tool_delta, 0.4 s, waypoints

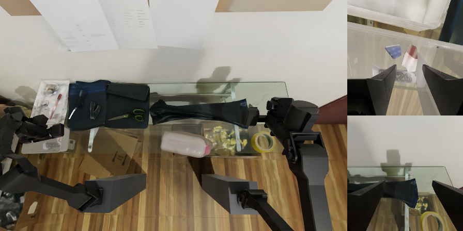R 313 576 213, 0 64 77, 100 1 0, 85. L -630 827 149, 3 100 -2, 98 -2 20, 46. Camera 861, -2 95 30, 100 2 0

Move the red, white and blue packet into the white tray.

L501499520500500500501
